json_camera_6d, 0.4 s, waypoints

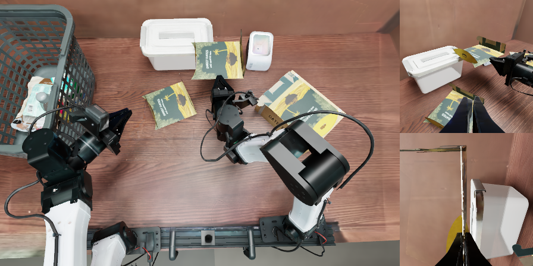R 61 -168 732, -9 -93 37, -1 37 93, 1. L -180 -47 573, 60 -69 40, 80 57 -21, 0. Camera 792, 0 -33 -94
{"right": {"position": [0.061, -0.168, 0.732], "rotation": [0.996, -0.080, 0.038, -0.006, 0.368, 0.930], "gripper": 0.001}, "left": {"position": [-0.180, -0.047, 0.573], "rotation": [0.077, -0.442, -0.894, 0.795, 0.568, -0.212], "gripper": 0.000}}

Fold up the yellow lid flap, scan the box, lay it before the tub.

{"right": {"position": [0.015, -0.123, 0.710], "rotation": [0.965, -0.248, 0.086, 0.018, 0.390, 0.921], "gripper": 0.000}, "left": {"position": [-0.180, -0.047, 0.573], "rotation": [0.076, -0.443, -0.893, 0.797, 0.566, -0.212], "gripper": 0.000}}
